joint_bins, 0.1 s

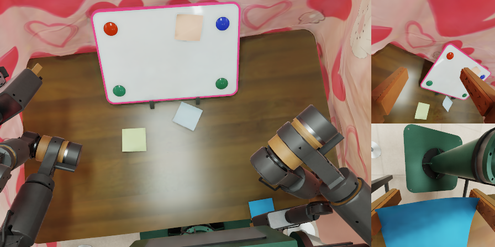R joints 13 129 77 132 -58 -52 -103, 62 -202 5, -17 32 -93, -5 94 33, 70. L joints -143 -99 111 -139 -6 143 -58, 480 346 372, 73 -19 -65, 21 -84 49, 53. Camera 199 24 1132, 17 -2 -98, -11 -99 0

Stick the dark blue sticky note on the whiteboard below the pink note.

138 124 132 132 122 132 130 218 128 128 128 128 128 128 128 184
